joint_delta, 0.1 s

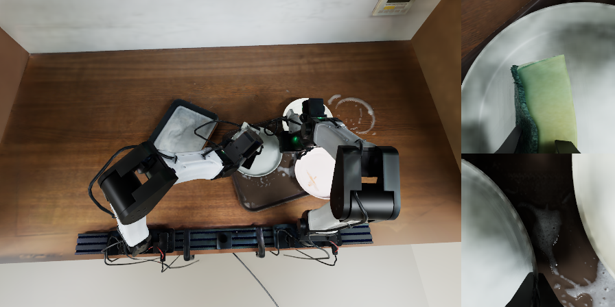R joints -3 92 45 -32 -20 -3, 292 -206 30, 20 33 -92, 10 -94 -32, 3. L joints -55 108 56 -3 -17 -20, 290 -79 30, 54 -28 -79, -47 -88 -1, 18. Camera -44 -24 843, 36 -1 -93, -4 -100 -1

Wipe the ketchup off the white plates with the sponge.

R500500500500500500497 L466510525468498471494
